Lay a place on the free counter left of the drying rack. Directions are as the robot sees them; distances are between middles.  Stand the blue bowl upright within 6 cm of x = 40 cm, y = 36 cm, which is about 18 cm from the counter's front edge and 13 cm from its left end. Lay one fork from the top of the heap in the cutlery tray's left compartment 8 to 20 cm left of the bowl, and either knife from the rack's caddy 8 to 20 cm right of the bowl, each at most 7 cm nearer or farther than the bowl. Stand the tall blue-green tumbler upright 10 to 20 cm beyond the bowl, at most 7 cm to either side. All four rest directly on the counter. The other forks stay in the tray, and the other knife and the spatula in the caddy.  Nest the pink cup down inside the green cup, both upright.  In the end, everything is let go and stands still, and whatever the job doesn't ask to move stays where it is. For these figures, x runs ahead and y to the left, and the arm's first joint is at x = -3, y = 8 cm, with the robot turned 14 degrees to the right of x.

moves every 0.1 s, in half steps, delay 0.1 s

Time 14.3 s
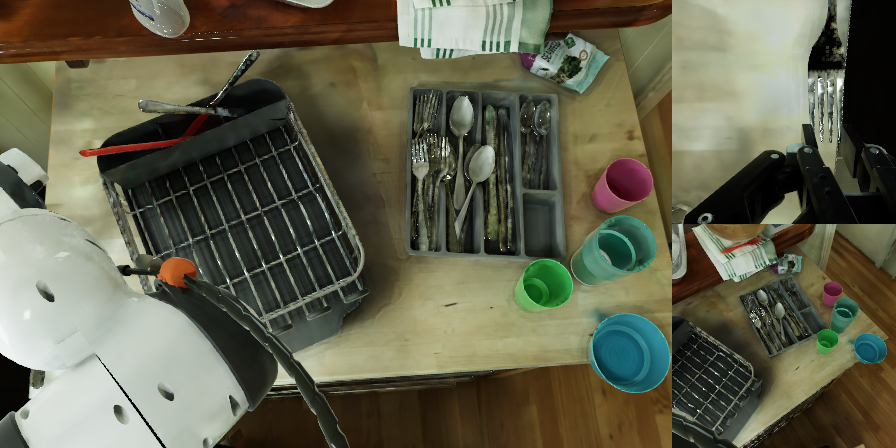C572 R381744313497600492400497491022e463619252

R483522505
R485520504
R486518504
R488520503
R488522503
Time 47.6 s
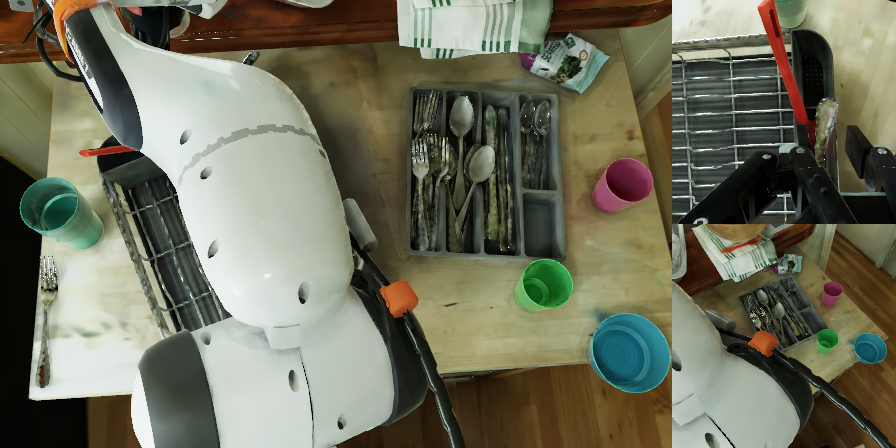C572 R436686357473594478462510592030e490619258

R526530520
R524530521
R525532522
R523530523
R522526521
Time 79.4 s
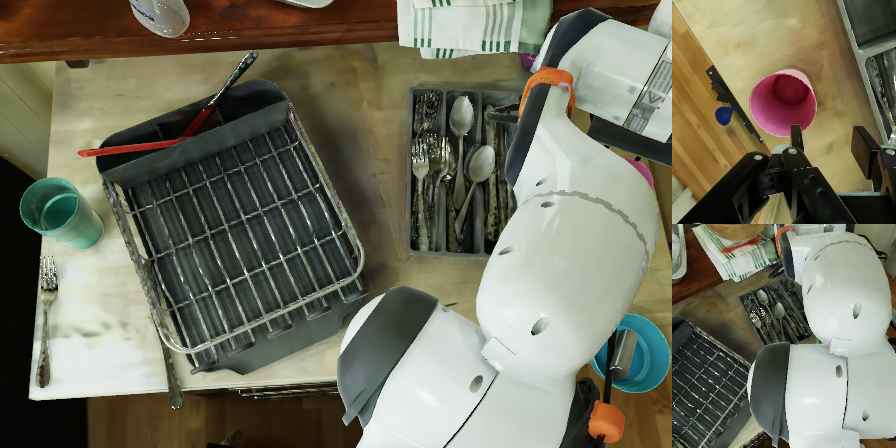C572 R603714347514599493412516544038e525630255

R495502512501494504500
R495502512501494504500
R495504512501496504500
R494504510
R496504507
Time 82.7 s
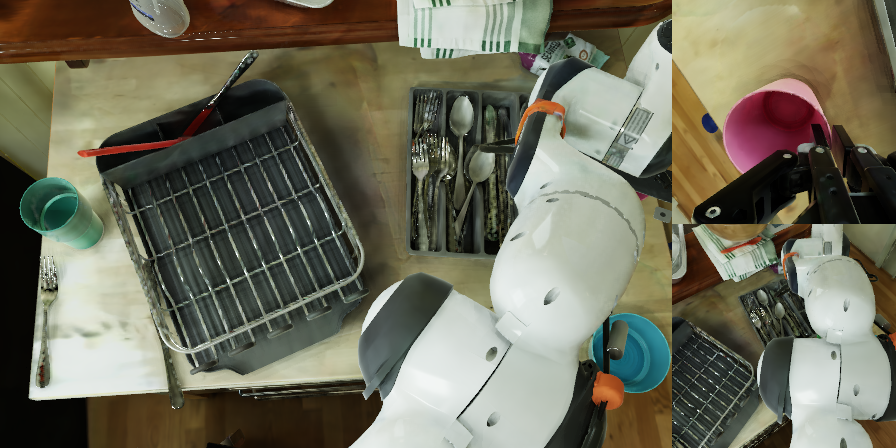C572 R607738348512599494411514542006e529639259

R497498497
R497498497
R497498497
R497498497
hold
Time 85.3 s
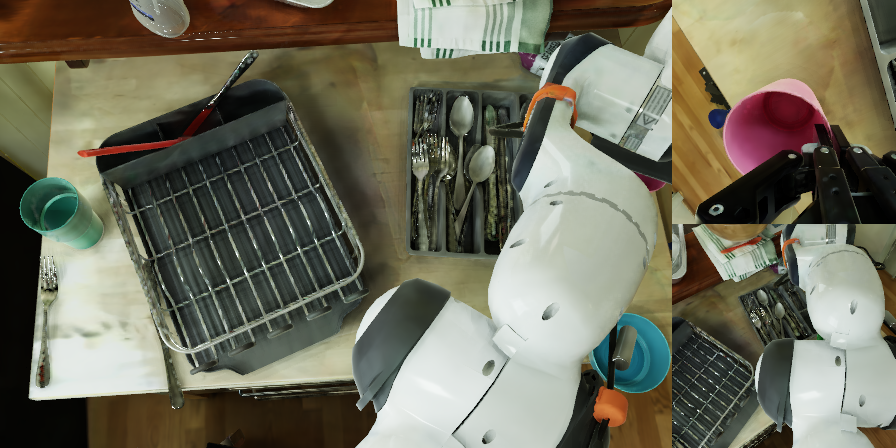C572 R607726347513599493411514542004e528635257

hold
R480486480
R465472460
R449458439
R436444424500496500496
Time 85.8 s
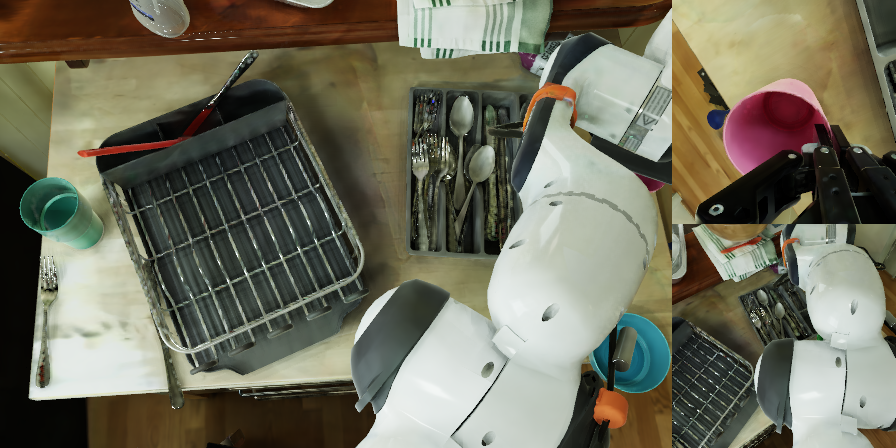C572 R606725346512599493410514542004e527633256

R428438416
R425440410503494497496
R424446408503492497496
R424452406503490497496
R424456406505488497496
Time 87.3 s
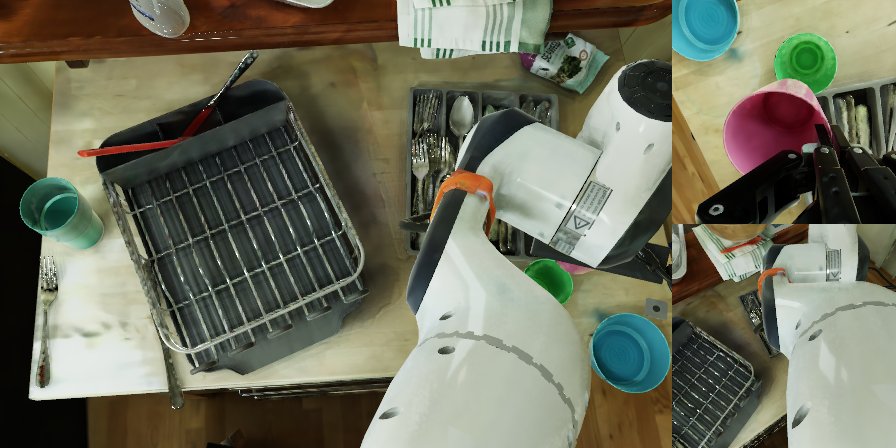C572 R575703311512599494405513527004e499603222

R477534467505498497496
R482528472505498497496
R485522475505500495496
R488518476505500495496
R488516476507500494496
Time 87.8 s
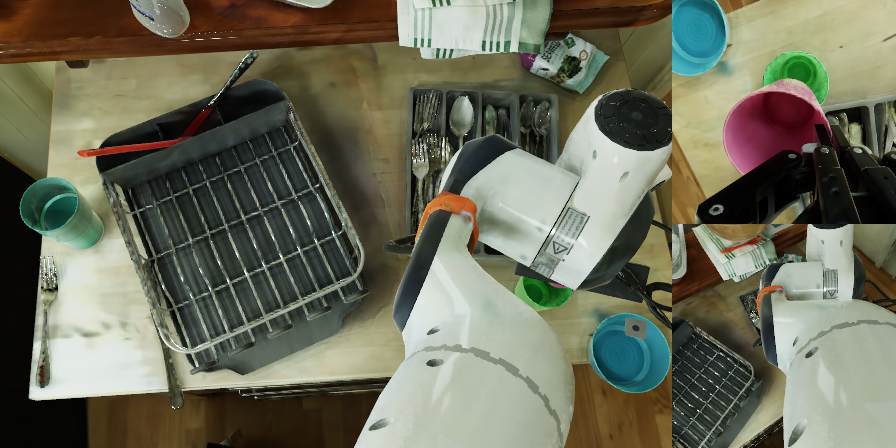C572 R572709307511599493404512526004e497602221

R488516476507500494496
R488512478507500494496
R491508480505500495496
R493504483505500495496
R494500485505500495496
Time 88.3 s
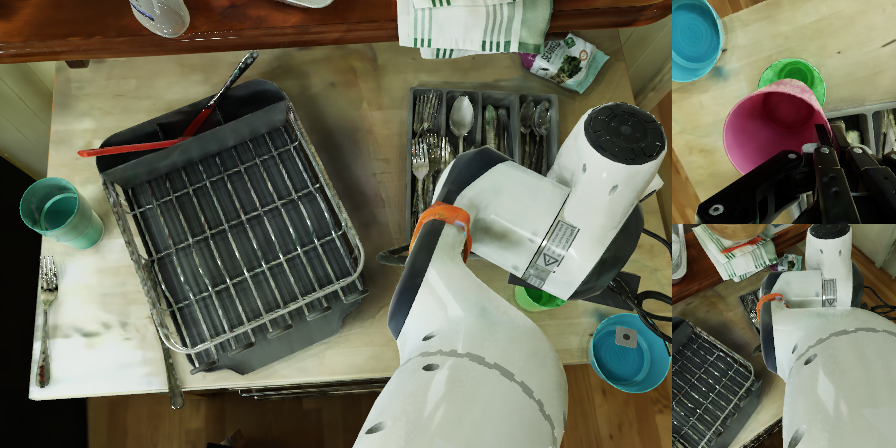C572 R570711306511599494404512526004e497602220

R496500486505500495496
R496500486505500495496
R495500487505500495496
R495502487
R497502490
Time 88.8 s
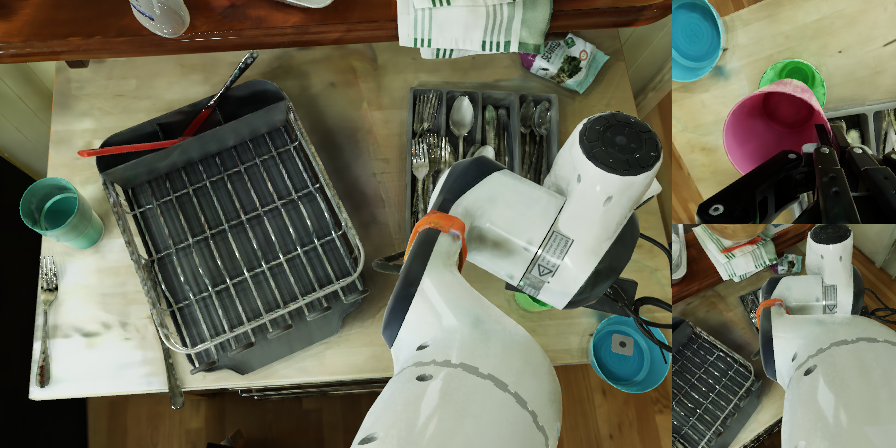C572 R570711305513599496404513526004e495601218

R501502496
R502500499
R503502503
R503502503
R503502503
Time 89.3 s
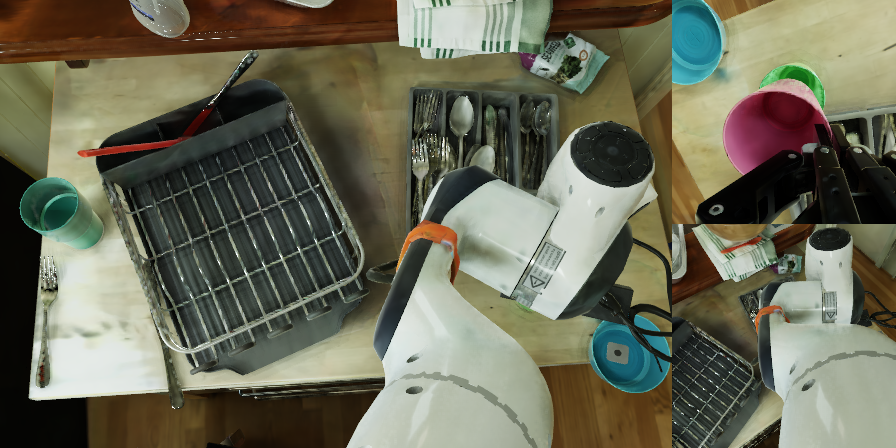C572 R569711304514599497404514525004e494601216

R503502503
R503502503
R503502503
R503502503
R503502503
R503532503
R503556503
R502574501
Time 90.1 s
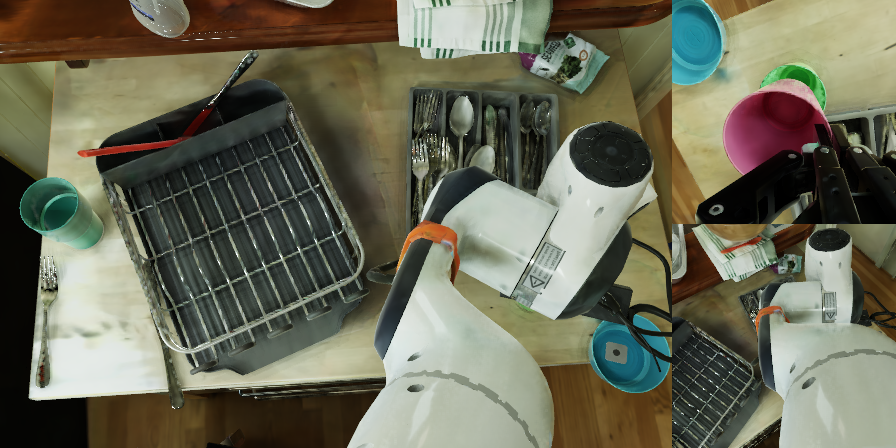C572 R570712304514599497404514526004e495601217

R499562498
R499554498
R499542498
R499536496
R499530496
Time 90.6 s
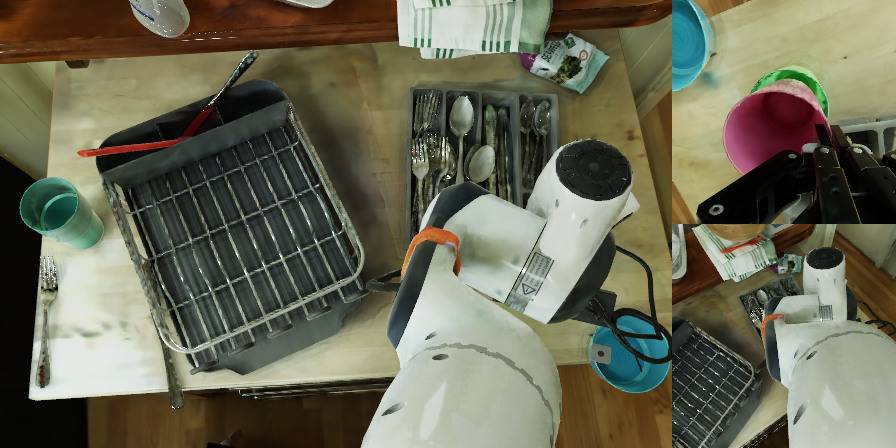C572 R570723304514599496404514526004e499602222

R499526496
R499522496
R499522496
R498516494
R498518494
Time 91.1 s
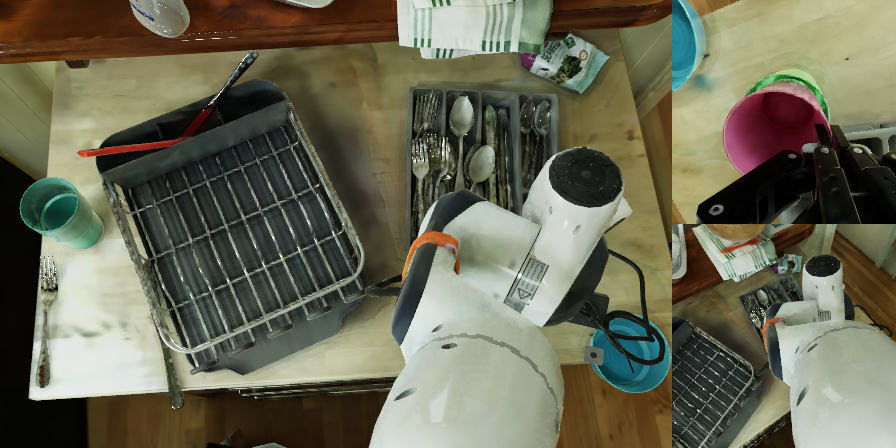C572 R570728305514599496404514526004e500603224

R498518494
R498518494
R498514494
R499508496
R501504496500500500522
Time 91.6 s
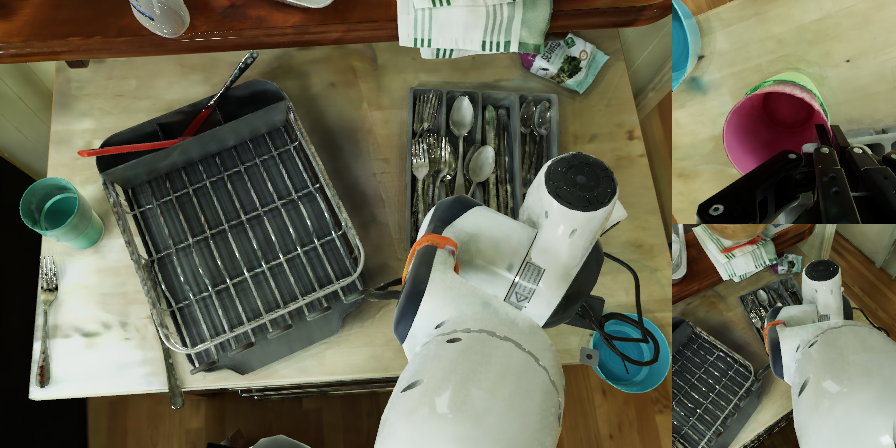C572 R570731304514599496404514526004e501604225

R501502496500500500522
R501500496500500500520
R501500496500500500512
R499500496
R499500496
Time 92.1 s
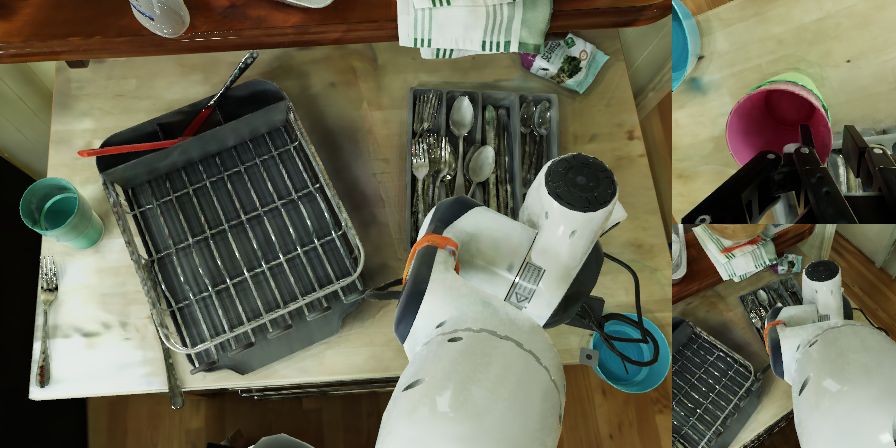C572 R570731304514599496404514526025e502604225

R499500496
R499500496
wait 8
R494468500
R490438501
R498408486498496499505
R502388468496490499505
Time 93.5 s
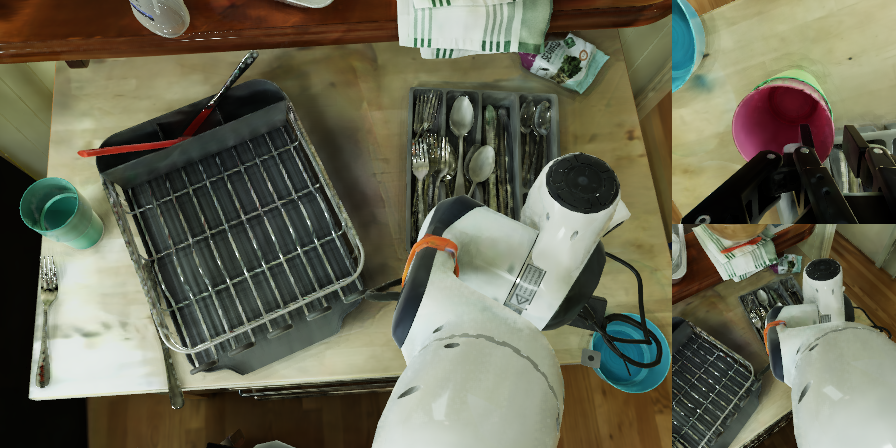C572 R571727304515599498405515526026e500603223

R517402446495480497509
R529424430495472495505
R526456433495476495500
R532482423494474493500
R537496420494470493500
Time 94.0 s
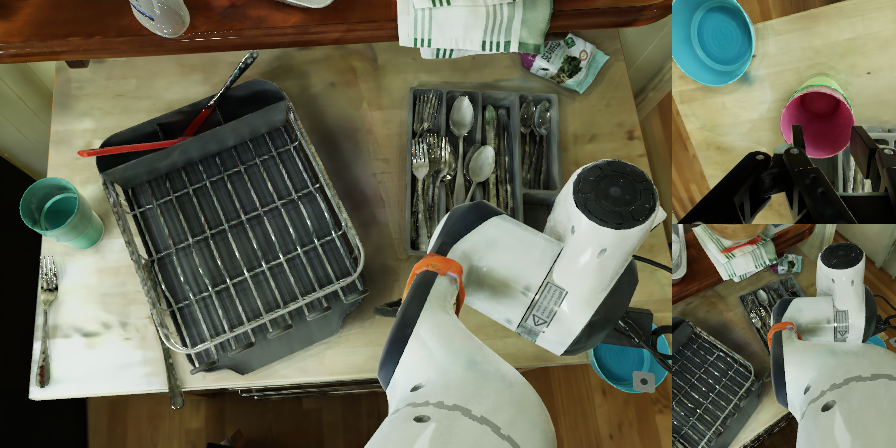C572 R576712296520598499403520514036e492600213

R534502433496472493500
R540512434498472492500
R541518437500474492500
R541522442500476492500
R530518457498484494500
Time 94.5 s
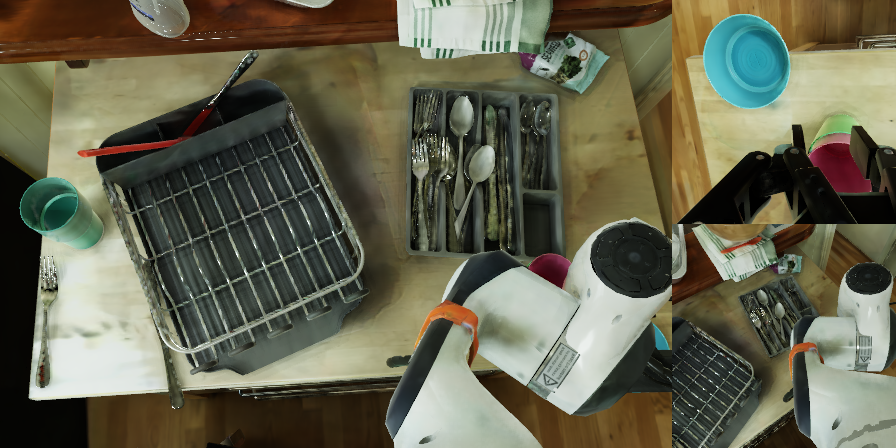C572 R583714283525597501403525498036e490600208

R523522471499490496500
R518524483499494498500
R519526487
R522528488
R523528492
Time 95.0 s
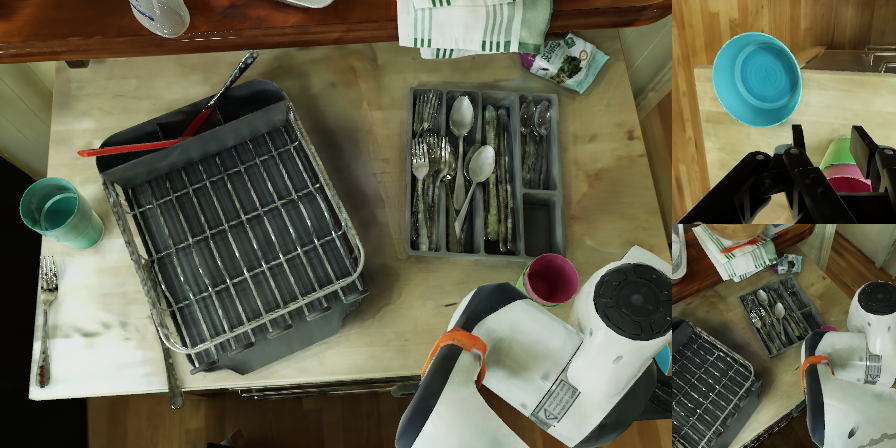C572 R586717278527596502404527493036e491600207

R523526494
R523526494
R523524494
R523524494
R519520495
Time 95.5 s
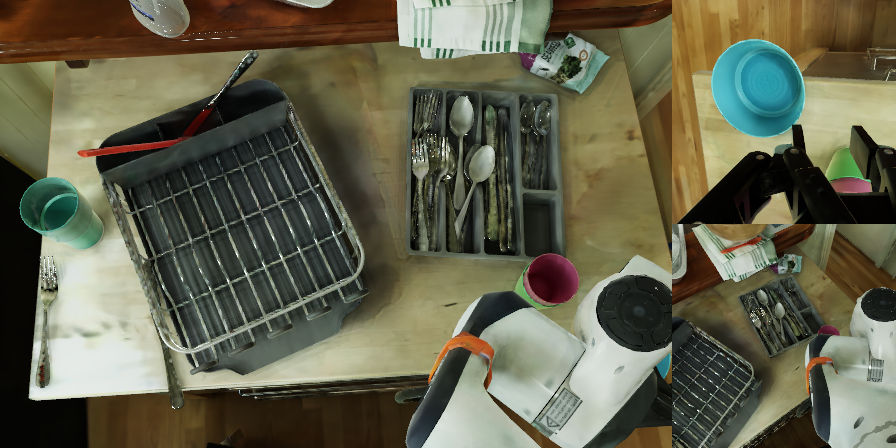C572 R588721276527596502404527493036e493600209

R516514498
R514510498
R513506501
R513506501
R513506501
R513506501
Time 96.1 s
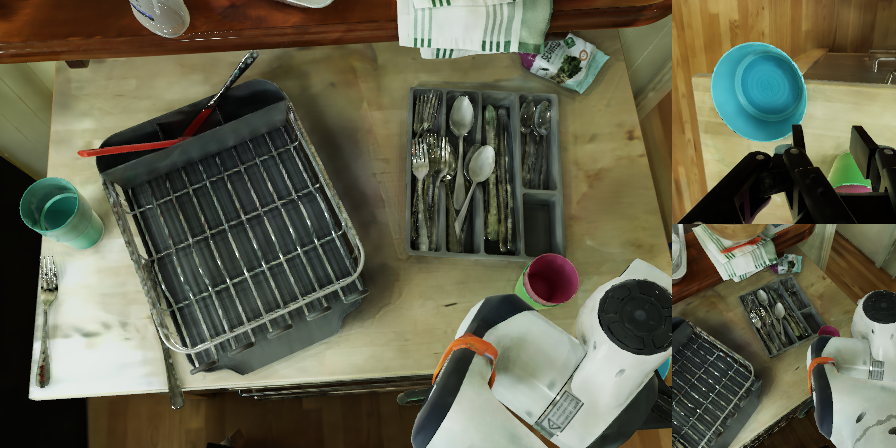C572 R589722275527596502404527493036e494600209

R511504501
R509502504
R505498505
R503498505
R501498504
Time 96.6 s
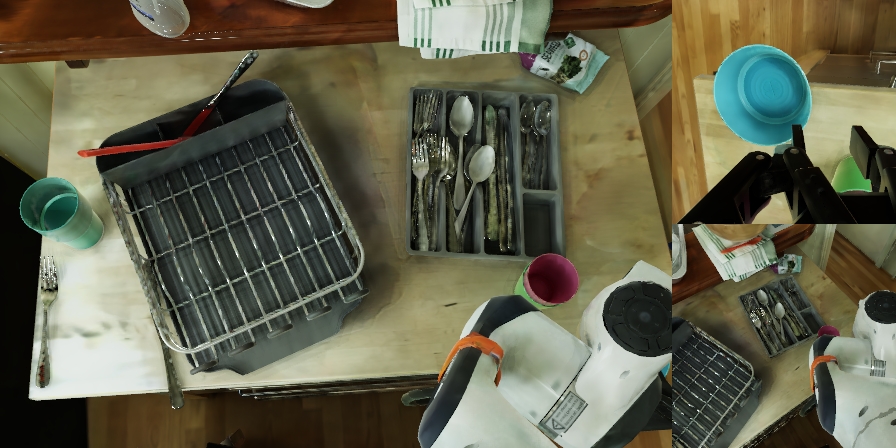C572 R590723275527596502404527492036e495600210

hold
hold
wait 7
R506528498
R514558496
R522584498
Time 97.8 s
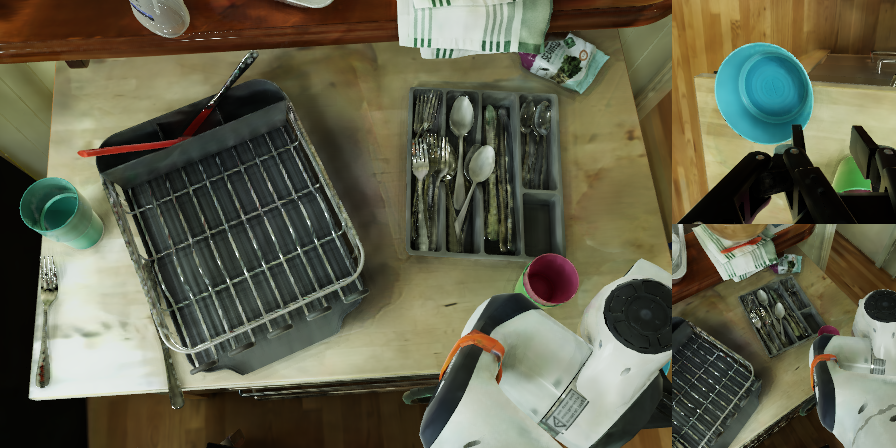C572 R591724275527596502404527492036e496600212

R523576500
R525582502
R530584504
R535588507
R531570506
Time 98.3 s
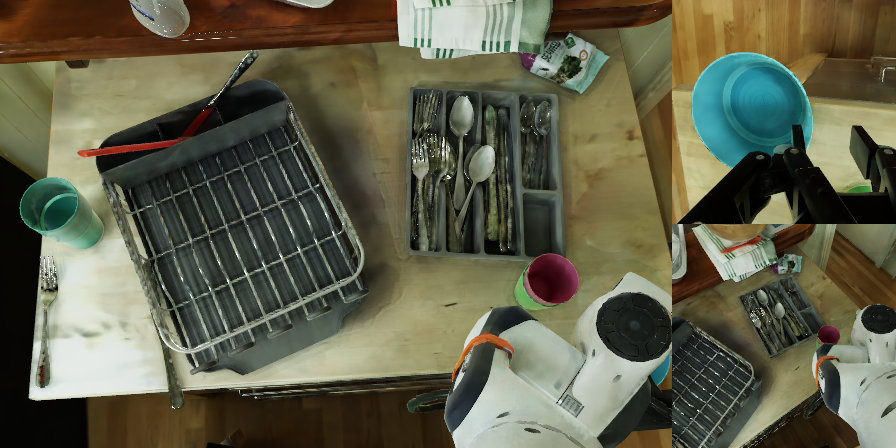C572 R593738275526597501404526491036e505603219

R527554507
R525538508
R519520508
R516510506
R511502503503502497464
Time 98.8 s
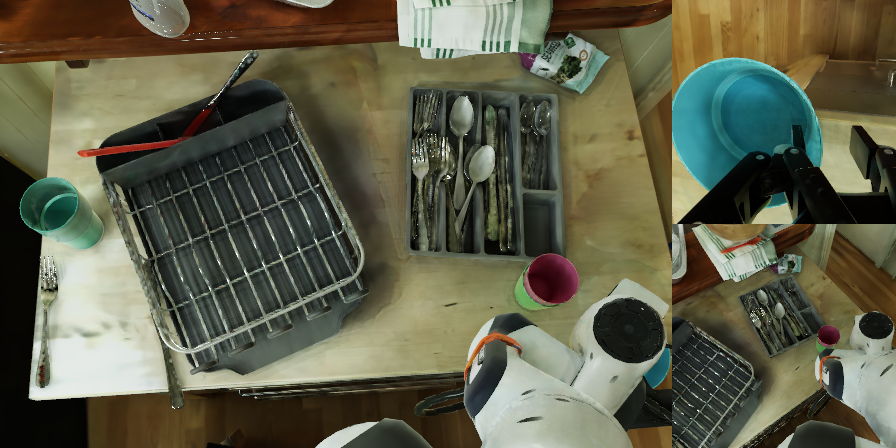C572 R596748275525597501404525491036e513607225

R509500504503502497464
R509498502503502497467
R507500502503502497476
R505500503503502497484
R502502501501500498493
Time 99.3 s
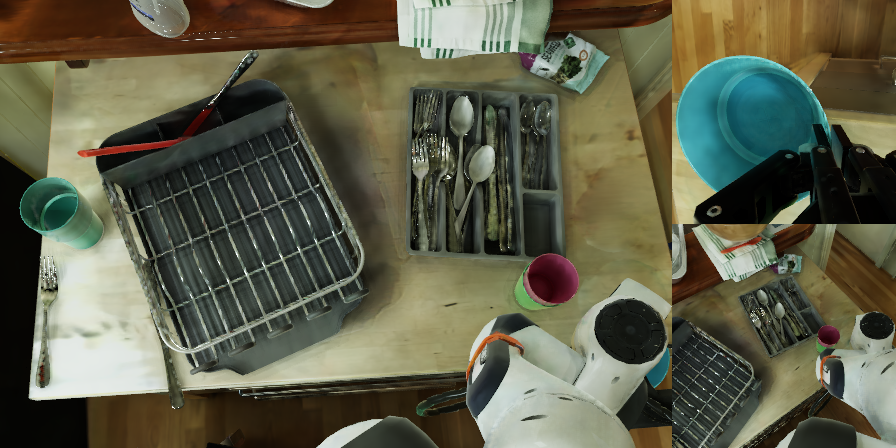C572 R597748275526597502404526492005e513607225

hold
hold
hold
hold
R496502499
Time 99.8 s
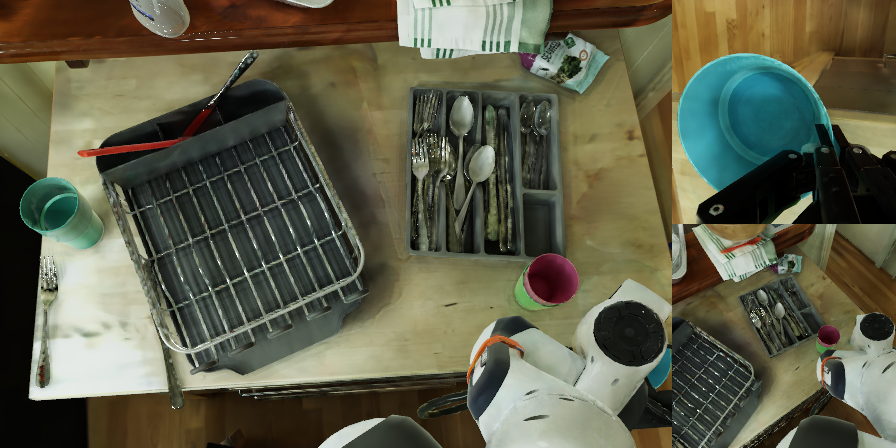C572 R598748276527596502404527492003e514607225

hold
hold
R496494499
R496486499
R496444499
R496402499
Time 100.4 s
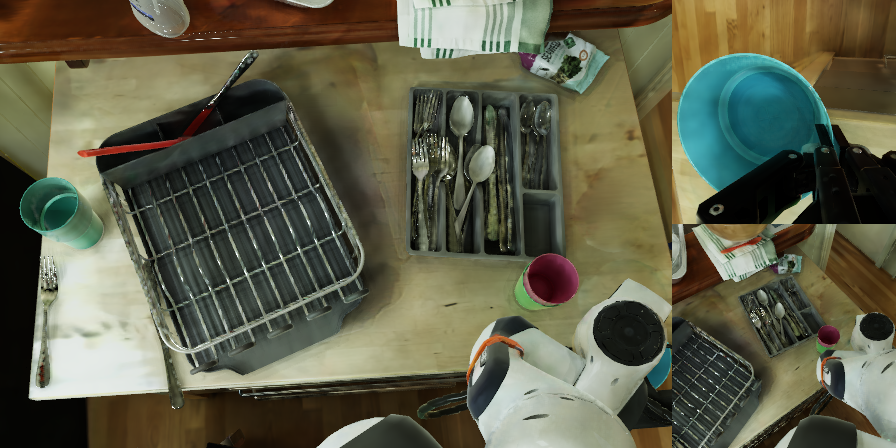C572 R598748276527596502404527492003e513607225

R496404499
R493422496
R488450495
R486476493497498505497
R486488493498498507497
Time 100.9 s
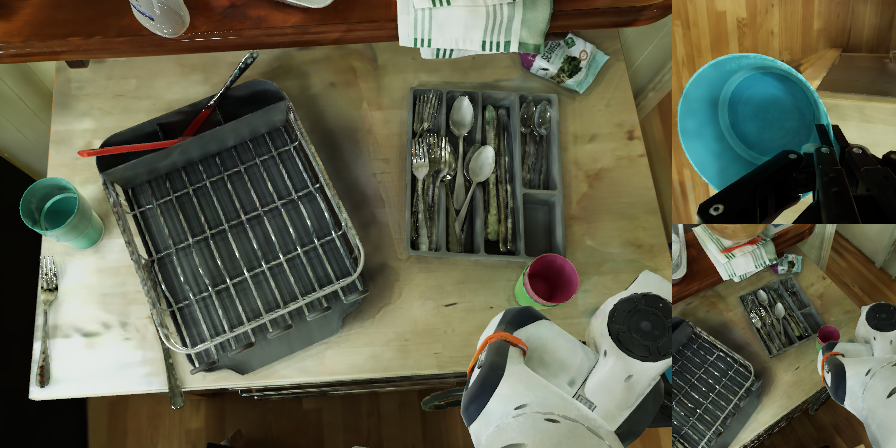C572 R599737276529596503405529493003e508604220

R486490493498498507497
R488488495
R495486495
R498488494
R500494494
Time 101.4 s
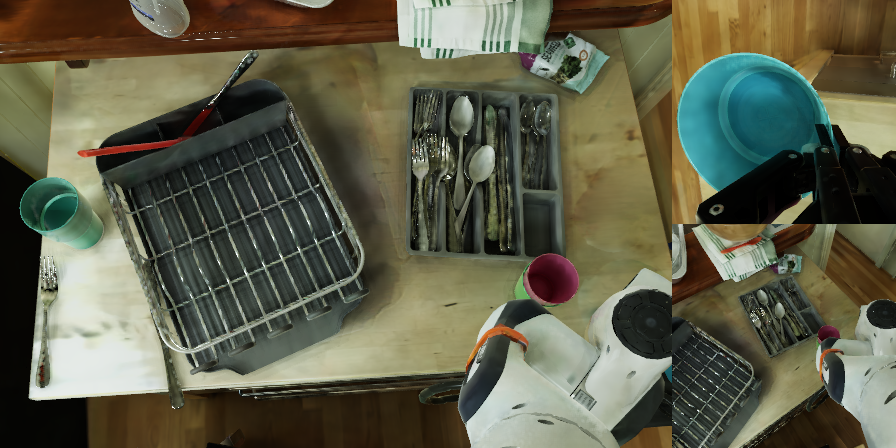C572 R597736276526596502404526492003e506604220

R501500496
R499504498
R500504500
hold
hold
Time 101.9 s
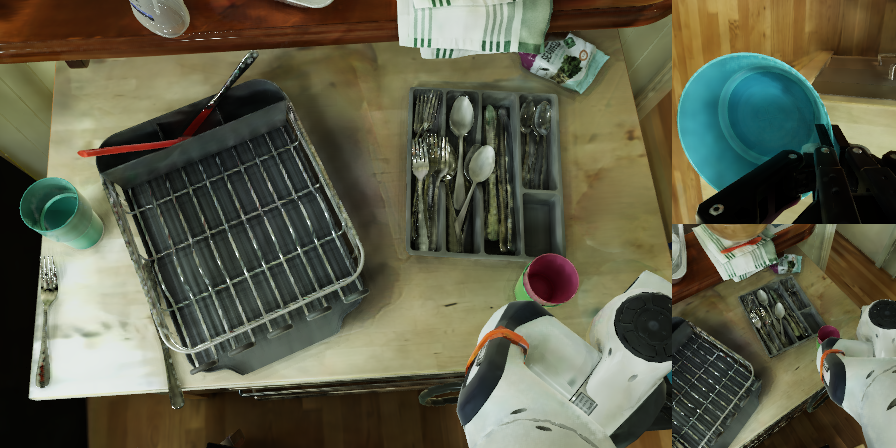C572 R597735275526597502404526492003e505603218

R503502503
R503502503
R503502503
R502502501
R502502501
R483462521
R464424543
R440392561
R423370570
R406374574499500498497
R398386575499498498497
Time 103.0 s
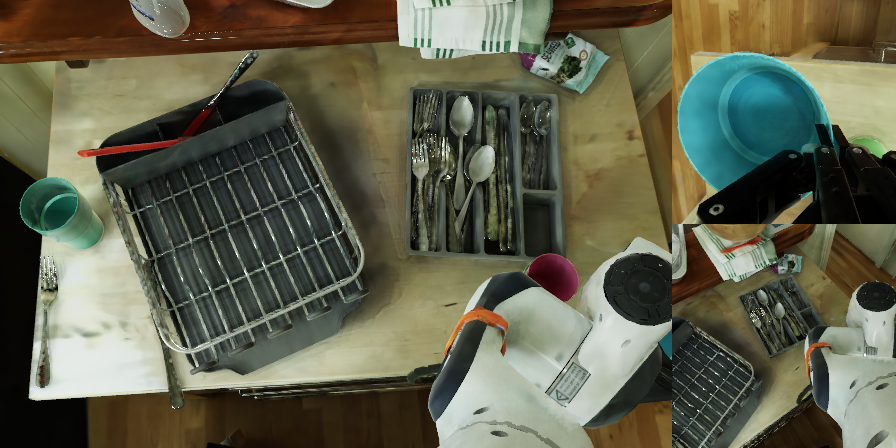C572 R589723284526596503404527490003e498601215

R401416565498496501497
R409438555498494501497
R418456549499494502497
R443470534
R441476534498496501497
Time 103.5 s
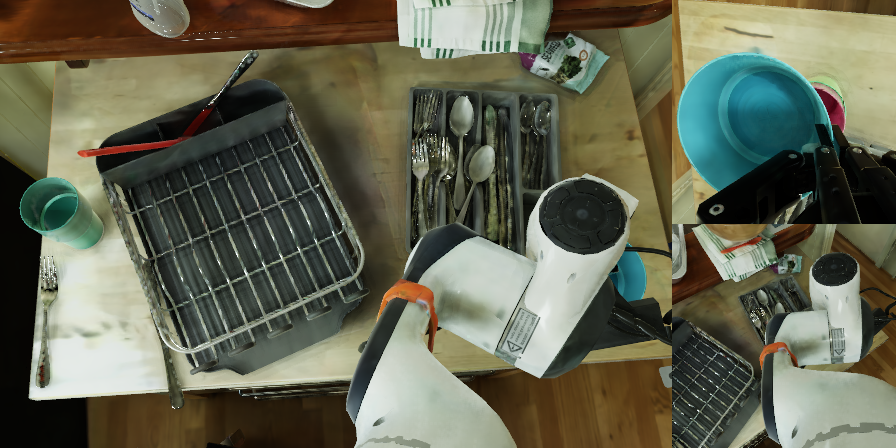C572 R572709297527596505405527484003e487599208

R435478536498494501497
R422476543500492500497
R435478536
R432480532500496500497
R427482530498494501497
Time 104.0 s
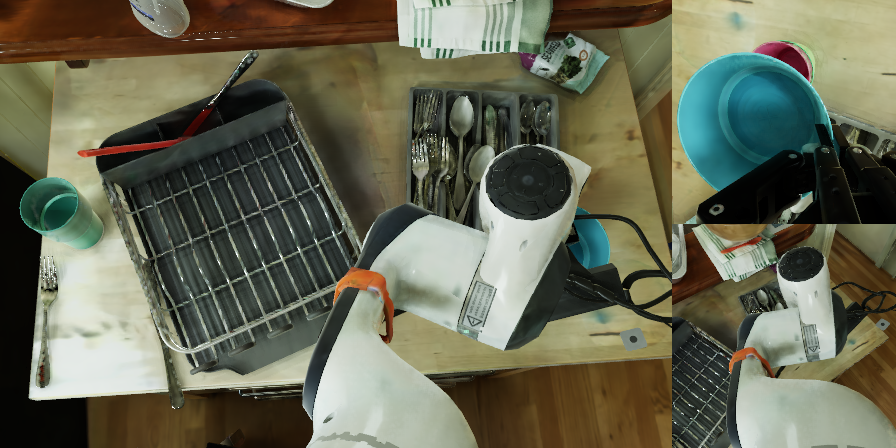C572 R560706305526596506406527478003e484599206

R418484534498492501497
R430486527
R428488525500494500497
R424488524501494502497
R414490527501492502497
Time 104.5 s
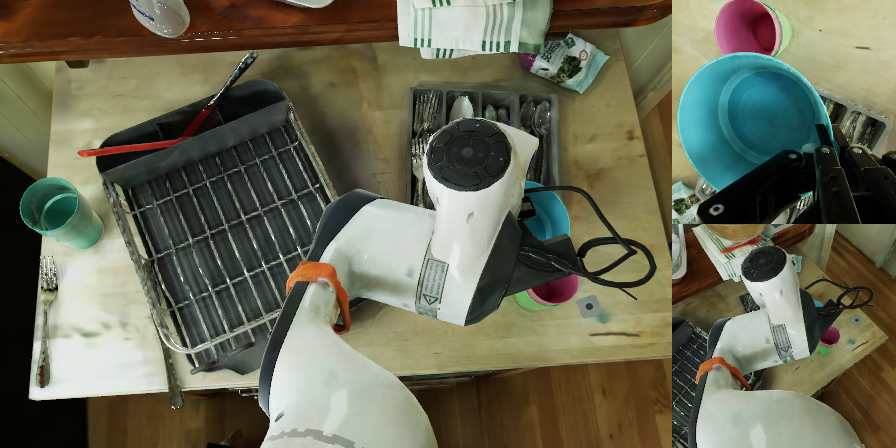C572 R547704311526596508408527471003e482599205

R428492519
R425492515500494500497
R421494515500492500497
R411494517498490501497
R426494511498494501497
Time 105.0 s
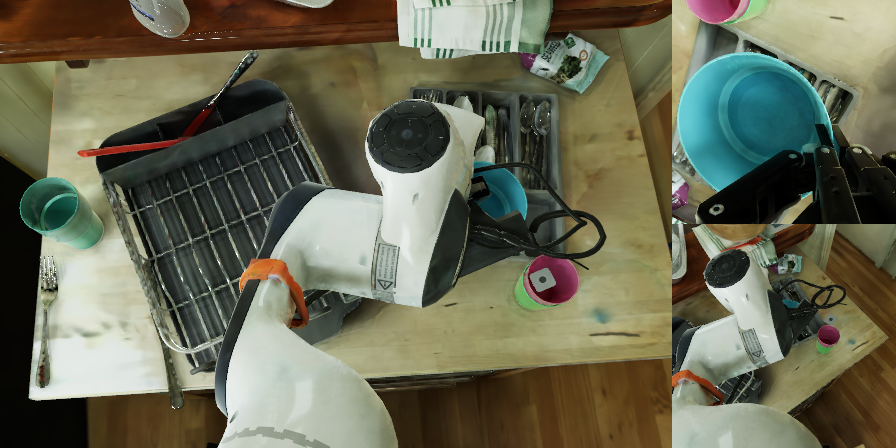C572 R533704317525596510410527464003e480600204

R424494510500494500497
R422494510500492500497
R410496511500490500497
R427496505500492500497
R424496503500492500497
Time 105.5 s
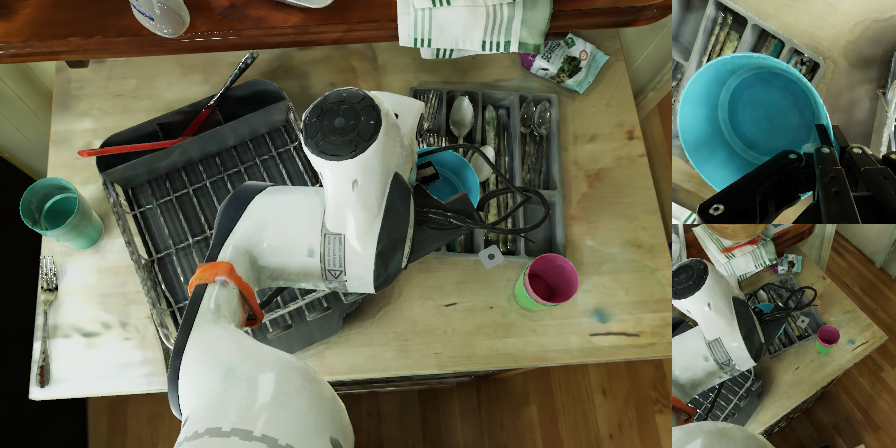C572 R518704321524596512414527457003e478600203

R419496501499492498497
R410496503499490498497
R425496499500494500497
R423494498500492500497
R422494496500492500497
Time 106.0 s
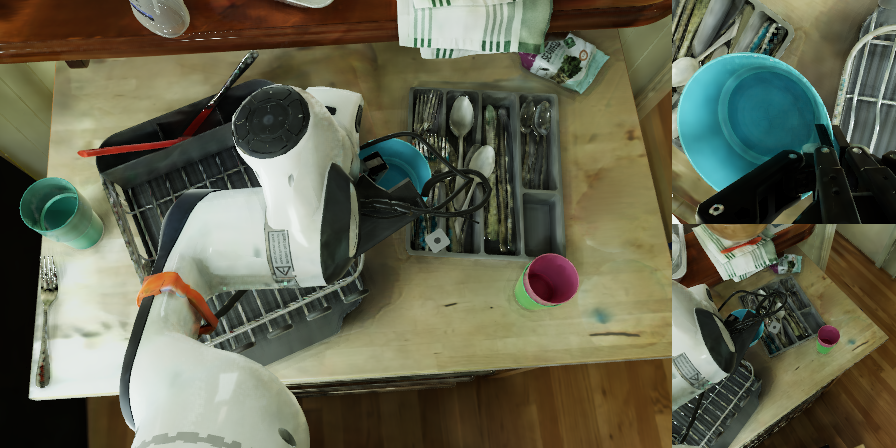C572 R503704323523596514418527450003e477600202

R412496494500490500497
R428496492500494500497
R425496491500492500497
R422494487500492500497
R412494486500490500497
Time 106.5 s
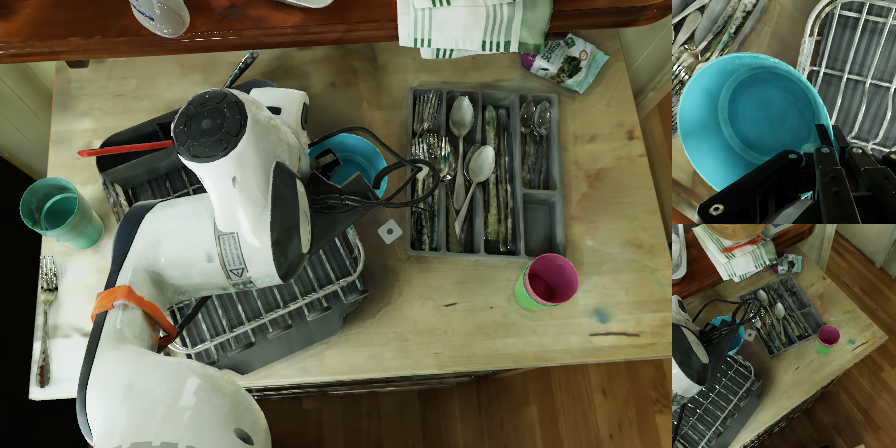C572 R489704324521596516422527443003e475600201

R429494488499492498497
R426494484499492498497
R423494483499492498497
R412494482500490500497
R429492483500492500497
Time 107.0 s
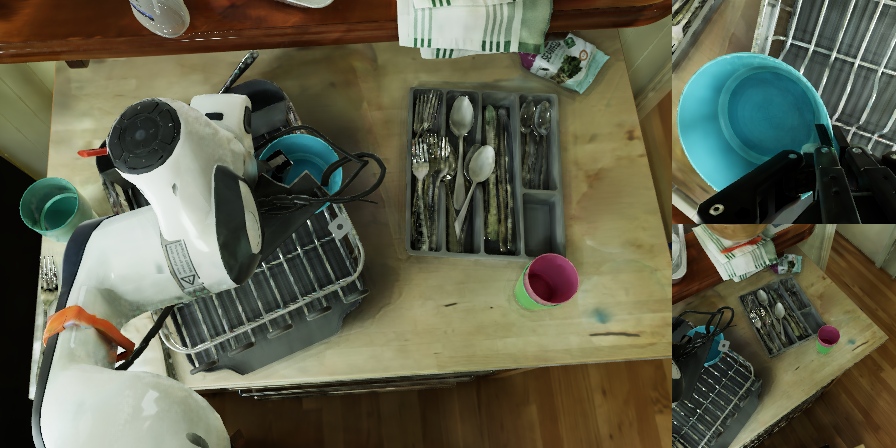C572 R473705322520596518428527436003e474600199

R427492480500492500497
R424490479500492500497
R413492475500490500497
R430490477500494500497
R427490476500492500497
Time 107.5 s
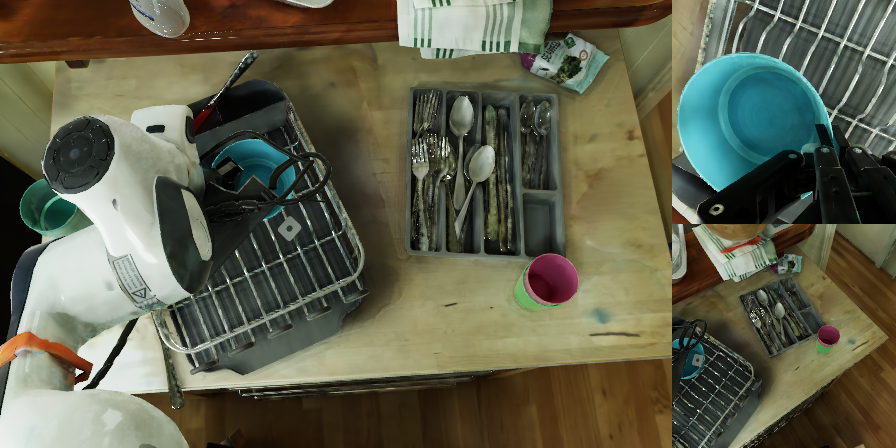C572 R458705319518596519434526430003e474600198

R424488472500492500497
R416490470500490500497
R431488475499494498497
R430488471499492498497
R426488470500492500497
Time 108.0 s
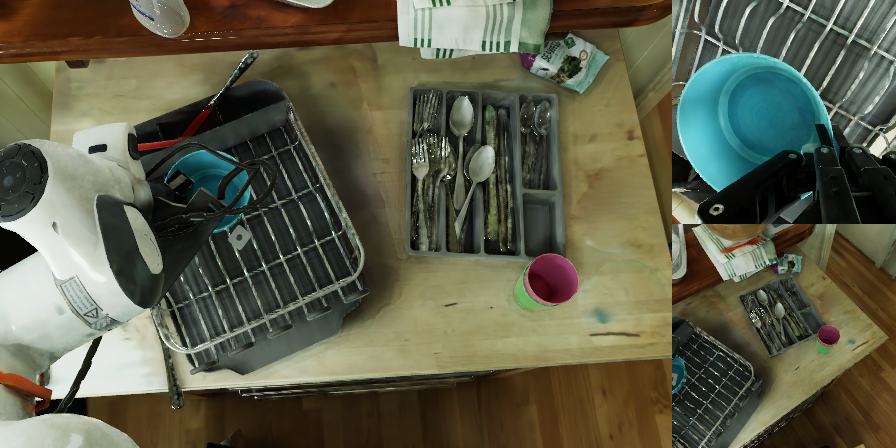C572 R444706315517596521440526424003e473601196

R416488464500490500497
R432488470500494500497
R429488467502494499497
R428490463500492500497
R418490457500490500497
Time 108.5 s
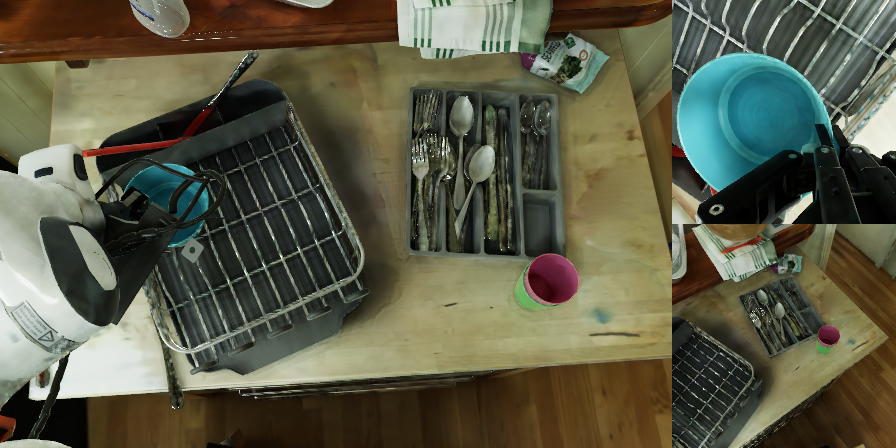C572 R431706309515596522447527420003e472601194

R433490466500494500497
R432492462500494500497
R431496458500494500497
R423500452500492500497
R436498461500494500497
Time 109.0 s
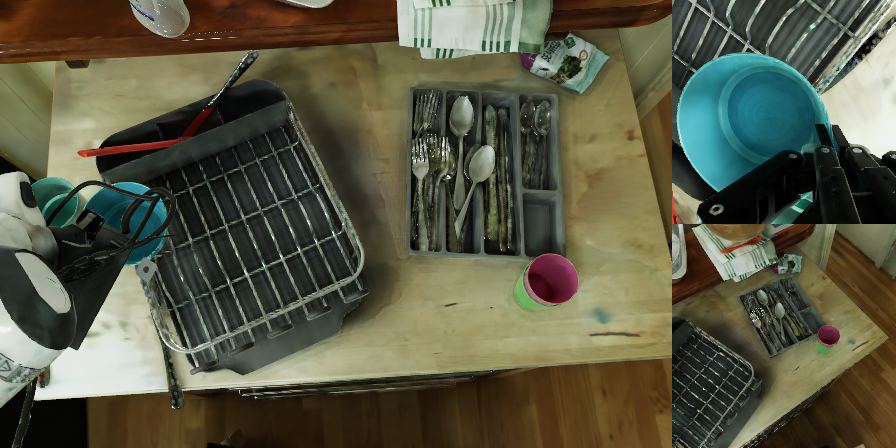C572 R419707301514596524454527416003e472601193

R435506457501494502497
R434512455499494502497
R427520449499494502497
R438518461
R443532463
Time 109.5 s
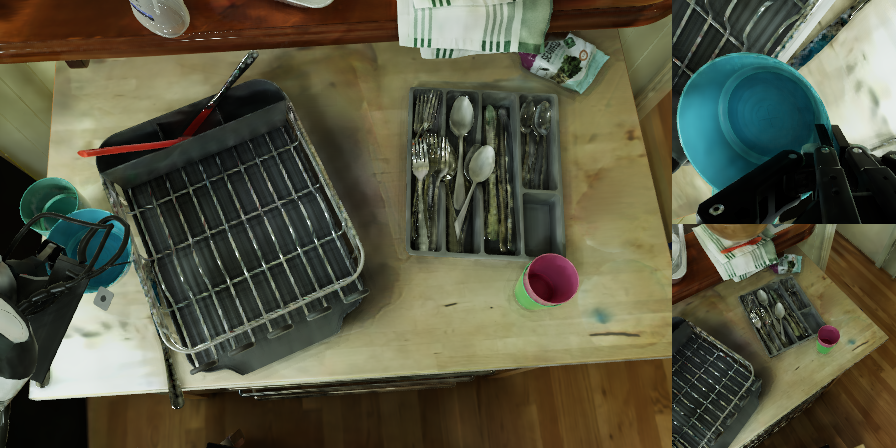C572 R408710292513596524459527413003e471602192

R446546467
R444560467
R457552476
R470564487
R481574499
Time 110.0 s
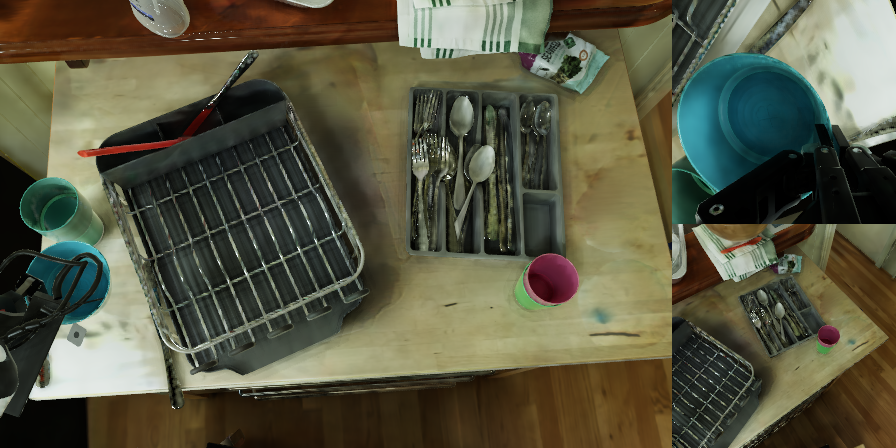C572 R399719283513596523460526412003e470601197

R484588502
R484574502
R484574502500502506497
R485568504500502506497
R485564506500502506497
